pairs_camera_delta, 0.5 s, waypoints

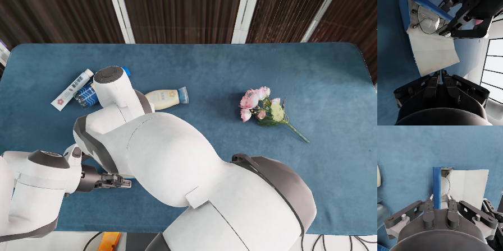R -182 65 883, 1 56 83, 5 83 -56, 34. L -198 181 817, 71 27 66, 71 -30 -64, 5. Camera 864, 0 -40 -92

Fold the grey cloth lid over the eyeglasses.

R: position x=+8 y=+13 z=-4 rotation rx=+10.6 ry=+0.3 rz=+1.9 grip=-34 | L: position x=+1 y=-2 z=+0 rotation rx=+0.1 ry=+0.0 rz=+0.1 grip=-1
